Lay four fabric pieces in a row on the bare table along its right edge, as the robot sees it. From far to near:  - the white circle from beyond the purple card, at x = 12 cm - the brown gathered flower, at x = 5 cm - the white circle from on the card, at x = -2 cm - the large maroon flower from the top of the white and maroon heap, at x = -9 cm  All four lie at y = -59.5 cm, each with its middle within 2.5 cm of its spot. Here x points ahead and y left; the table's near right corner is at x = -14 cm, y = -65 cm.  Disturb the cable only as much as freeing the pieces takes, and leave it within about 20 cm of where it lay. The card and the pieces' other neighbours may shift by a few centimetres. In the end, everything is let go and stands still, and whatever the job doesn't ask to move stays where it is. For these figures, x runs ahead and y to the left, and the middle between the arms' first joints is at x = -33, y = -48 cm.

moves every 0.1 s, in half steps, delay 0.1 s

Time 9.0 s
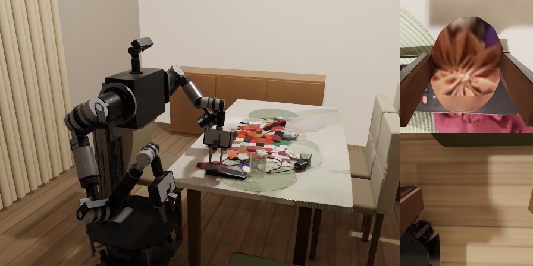C520 R472710566521598495466503406074e406703563 L518693658487596477409497541047e527657753

L394516449488542502500e460510465
L435510472494526500500e475506479
L476504492498510501500e491502493
hold
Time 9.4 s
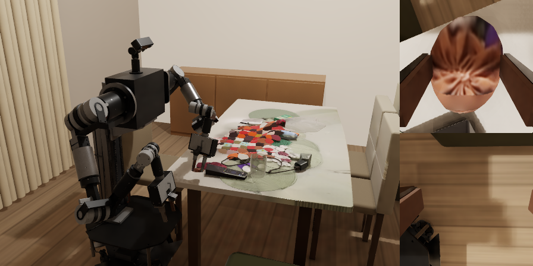C520 R472710566521598495466503406074e406703563 L499697649479594474423500564047e520659746

hold
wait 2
L502522499e491516503
L502566499e474546509
L498572501e472550510
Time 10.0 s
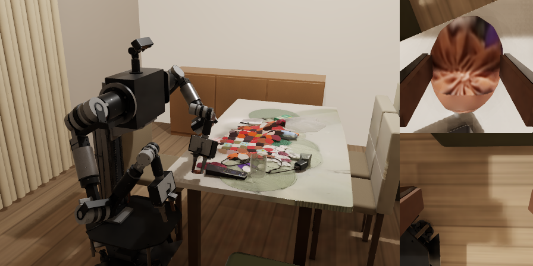C520 R472710566521598495466503406074e406703563 L500701649479594474424501565047e518662746

L494534502e487524507
L498506501
hold
hold
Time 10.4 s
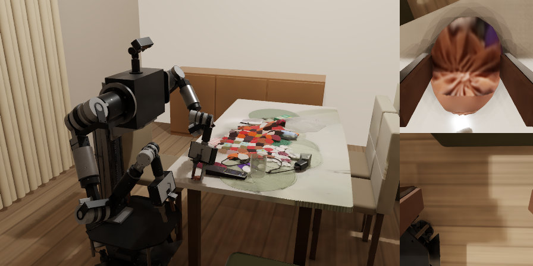C520 R472710566521598495466503406074e406703563 L499708649479594474424500565048e515667747

hold
L500500500500500500514
L500500500500500500508
hold
hold
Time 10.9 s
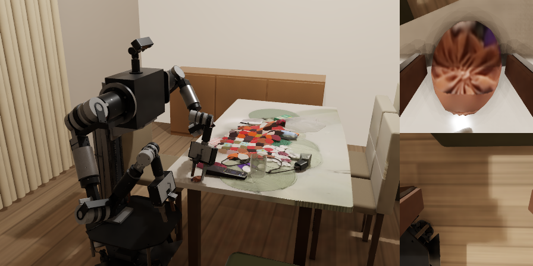C520 R472710566521598495466503406074e406703563 L499708649479594474424500565057e515667747

hold
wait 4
L501482502
L501462502
L521442512500498500500
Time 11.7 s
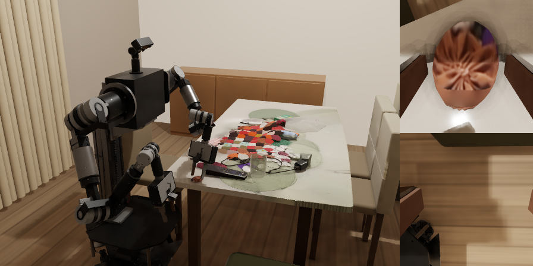C520 R472710566521598495466503406074e406703563 L499705649479594475424500565056e516665747

L542430523
L558436530500498500500
L566444536501496497500
L569446539
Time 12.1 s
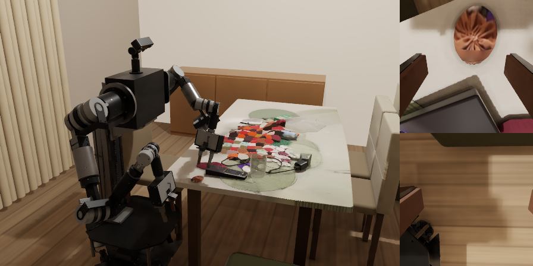C520 R472710566521598495466503406074e406703563 L509691655479595475422500563056e523659749

L569444539
L569444539502498499500e551448530
L569444539e552444532
L572444540501498497500
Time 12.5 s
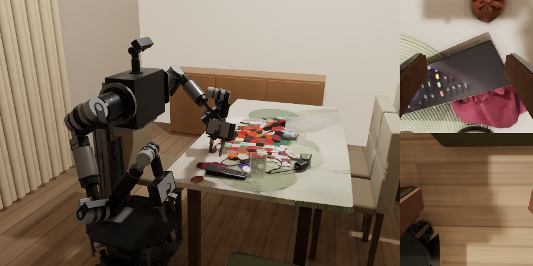C520 R472710566521598495466503406074e406703563 L524679664480595476422499562056e533650755

L569444539501498497500
L569444539501496497500
L569444539
L564448537502498499500
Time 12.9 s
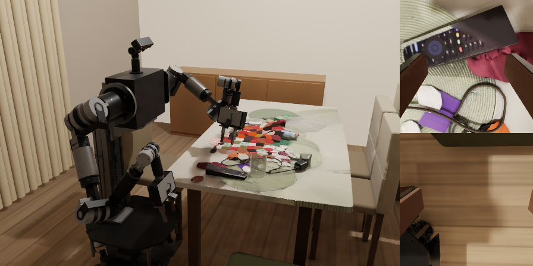C520 R472710566521598495466503406074e406703563 L539667673482596477420500560056e540641760

L561450533
L534472518
L506494504
hold
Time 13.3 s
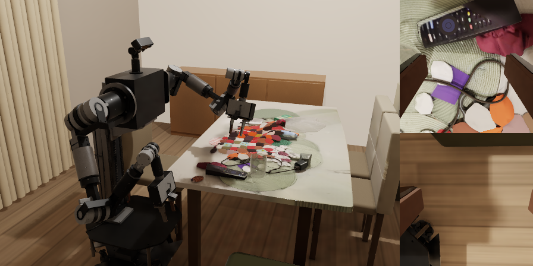C520 R472710566521598495466503406074e406703563 L549659678482596477420499560056e544634764

hold
hold
L516512498502498499500e501500502
L561546499502496499500e505500509
L610584510503494497500e508504516
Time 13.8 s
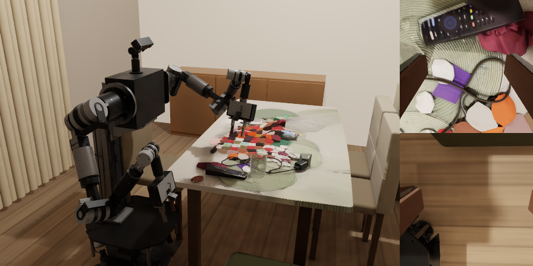C520 R472710566521598495466503406074e406703563 L553662678483596477419499559056e544634764

L639612531507490495500e509506520
L640620552509490495500e509506520
L618606562511494494500e509506518
L572568546507496495500e504502511
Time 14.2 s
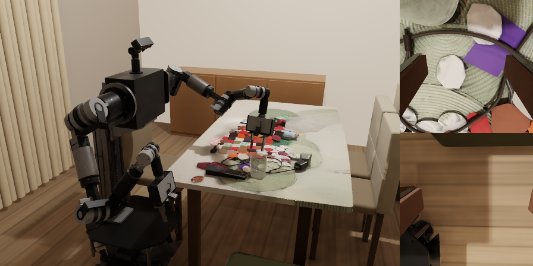C520 R472710566521598495466503406074e406703563 L581686686488597481416500554056e546635768

L526524518e503504508
L504504505
hold
hold
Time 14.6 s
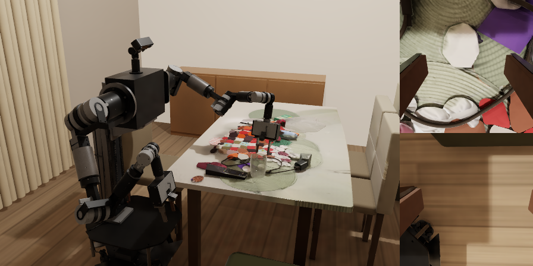C520 R472710566521598495466503406074e406703563 L588691690490598483415500553056e546635769

hold
L502522493502504499500e493500487
L503566484507512495500e480506462
L500594483511518494500e472510451
L496576489509514495500e475508460
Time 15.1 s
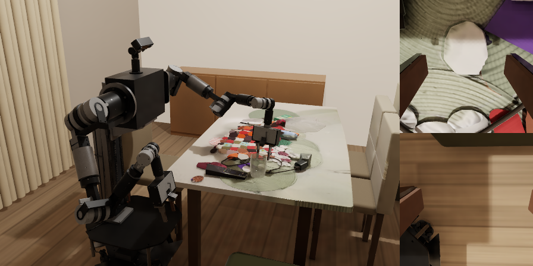C520 R472710566521598495466503406074e406703563 L588701688491599487419500558056e544636765

L494530496504506499500e491506486
L497504499
hold
hold
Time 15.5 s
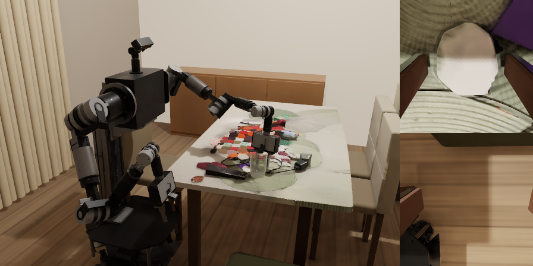C520 R472710566521598495466503406074e406703563 L588708687492599490421500562056e541636760

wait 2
L500502500
L500504500
hold
L500504500e503510509
L500506500e503510509
L499504503e503510509
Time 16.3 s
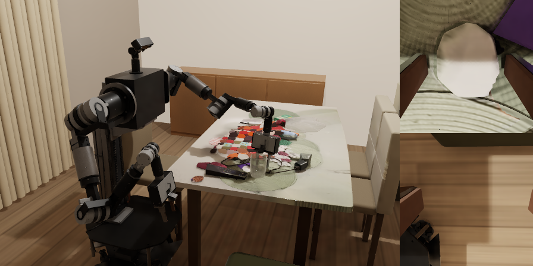C520 R472710566521598495466503406074e406703563 L588708686492599490421500562056e541636760

L499502503e504508511
L500504500
hold
L500504500
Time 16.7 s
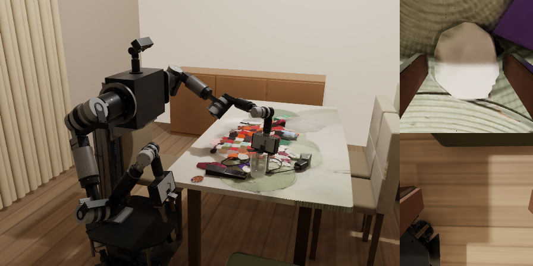C520 R472710566521598495466503406074e406703563 L588709687492599490421500562056e541637760

L500504500
L500500500
hold
L500498500
hold
L500500500
L500502500
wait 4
L500500500500500500495
L500500500500500500495
L500500500500500500493
L500500500500500500493
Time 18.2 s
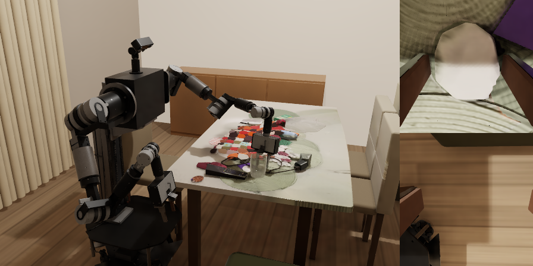C520 R472710566521598495466503406074e406703563 L588709687492599490421500562050e541637760

L500500500500500500493
L500500500500500500493
L500500500500500500493
L500500500500500500493
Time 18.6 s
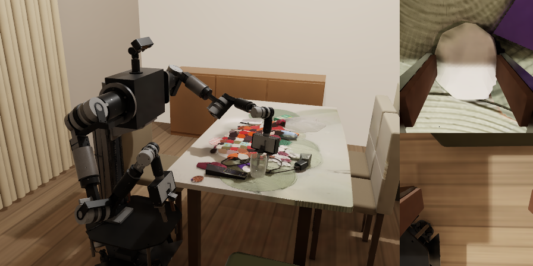C520 R472710566521598495466503406074e406703563 L588709687492599490421500562041e541637760

L500500500500500500495
L500500500500500500495
L500500500500500500495
L500500500500500500507
hold
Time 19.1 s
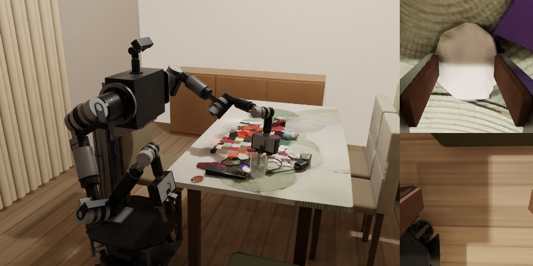C520 R472710566521598495466503406074e406703563 L588709687492599490421500562039e541637760

hold
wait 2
L500486500
L500470500
L485448499
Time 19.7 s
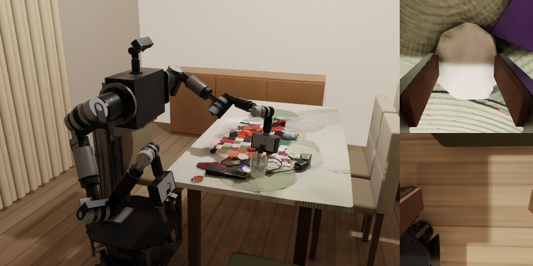C520 R472710566521598495466503406074e406703563 L587707687492599490421500562039e542637761

L468434499
L449440499497498499500
L434448498496498501500
L430452500496498501500
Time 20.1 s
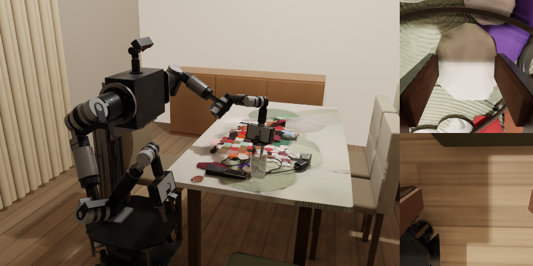C520 R472710566521598495466503406074e406703563 L578694686492599489421500561039e544639766

L430450500
L432454499498498501500
L436456500
L466476500
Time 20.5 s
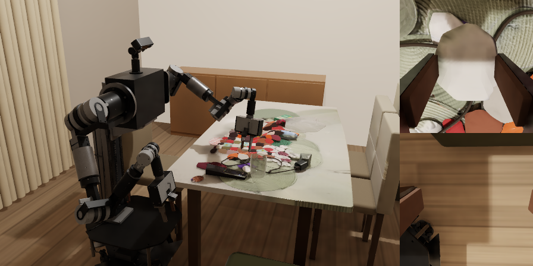C520 R472710566521598495466503406074e406703563 L563683687491599487420500560039e544643769

L495496498
hold
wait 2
L477512472499498503500e490504484
L418542402495492504500e466512446
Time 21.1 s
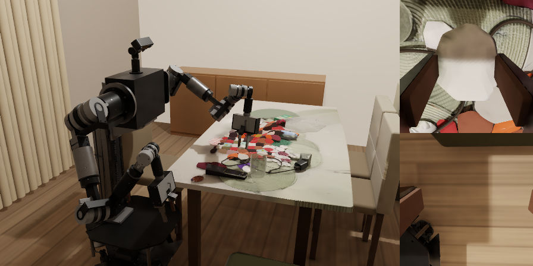C520 R472710566521598495466503406074e406703563 L559682685491599487419500559039e542644767

L351566339490488508500e438516410
L313568321488488508500e422514394
L319550344488490508500e421506405
L376526404491494505500e445502441
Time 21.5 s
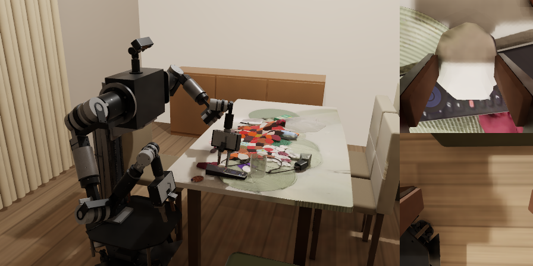C520 R472710566521598495466503406074e406703563 L527694651487597478414500551039e531646750

L452510468e479500478
L492502496
hold
hold
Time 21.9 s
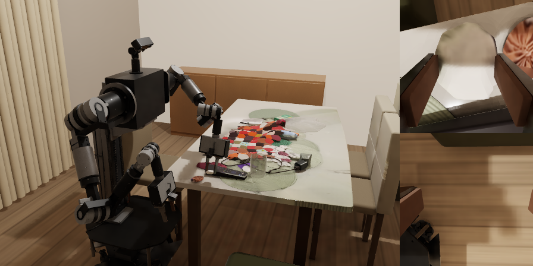C520 R472710566521598495466503406074e406703563 L516697643486596475413501550039e525647744

hold
L500524500e494514500
L500568500e482542504
L498576501e478546504
L497536503e488522502
L498506501
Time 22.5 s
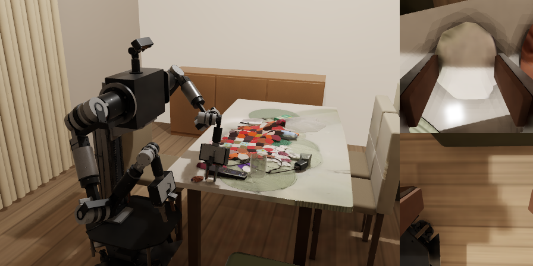C520 R472710566521598495466503406074e406703563 L516708643486596475413501550039e522653745

hold
hold
hold
L500500500500500500515
L500500500500500500515
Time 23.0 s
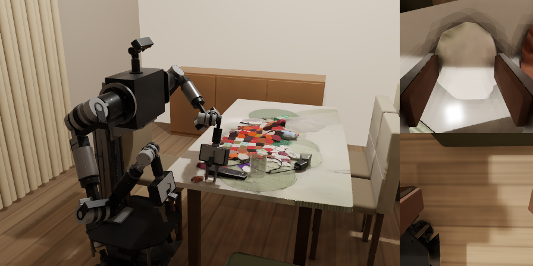C520 R472710566521598495466503406074e406703563 L516708643486596475413500550044e522654745

L500500500500500500505
hold
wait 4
L501482502
L501464502
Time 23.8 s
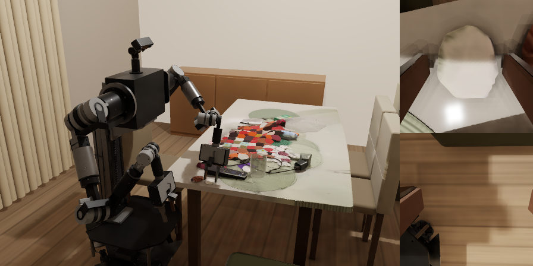C520 R472710566521598495466503406074e406703563 L516707643486596475413500550053e523654745

L509444518
L515430535
L522440549499500503500
L523452560e525518540
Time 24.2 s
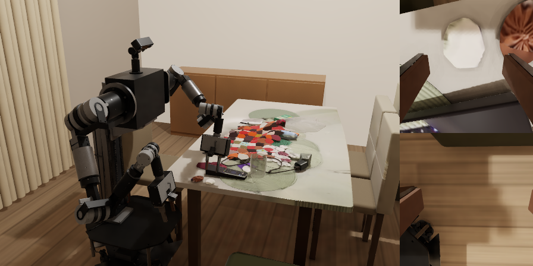C520 R472710566521598495466503406074e406703563 L518695649486596475413500550053e526651748

L514476533e507518521
L501496504
hold
hold
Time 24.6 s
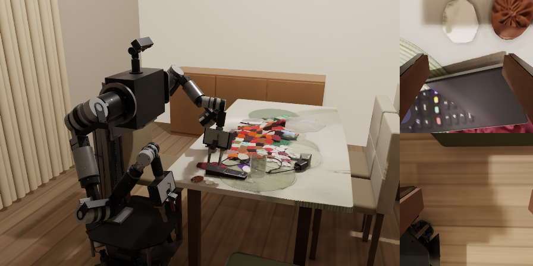C520 R472710566521598495466503406074e406703563 L520691655485596475413500550053e531653754

L549508525498494505500e520510533
L660518585490484512500e559526604
L733516640484476514500e577530655
L687506624486480509500e555518629
L577502555494490502500e520506556
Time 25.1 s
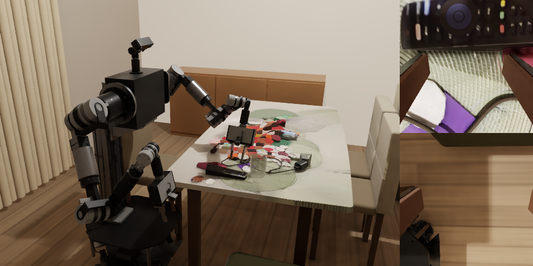C520 R472710566521598495466503406074e406703563 L554693675481592465408496540053e540657772

L512502510
hold
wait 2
L513526493e497506497
L535578485e487514488
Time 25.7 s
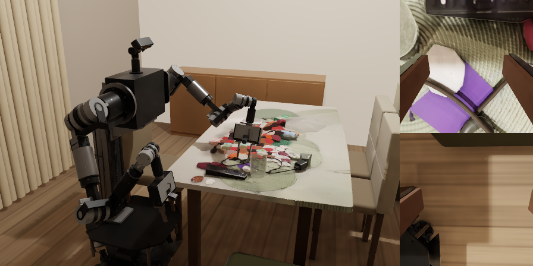C520 R472710566521598495466503406074e406703563 L561694679482591463407496537053e542658778

L534588488e485518488
L513542495e494508494
L502508499
hold
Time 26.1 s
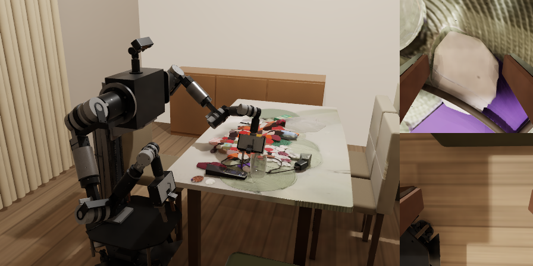C520 R472710566521598495466503406074e406703563 L566707677482591463407496537053e540660776

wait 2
L500502500
L500504500498502501500
L499504503
L499504503
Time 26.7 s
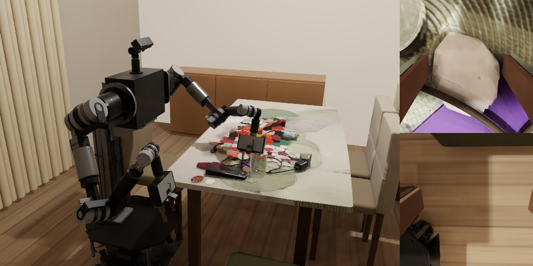C520 R472710566521598495466503406074e406703563 L566707677481591462407496538053e540660777

L500506500
L500506500
L500504500
L500504500
